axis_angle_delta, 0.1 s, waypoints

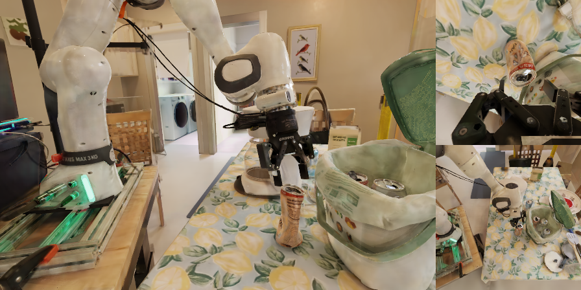R 508 -172 164, 9 -30 -95, 96 27 1, 73. Camera 285 -620 384, 11 96 -25, 99 -13 -5

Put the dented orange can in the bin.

position: 0.1 0.0 -0.1; rotation: -0.68 0.73 -0.02 0.4; gripper: 7.2
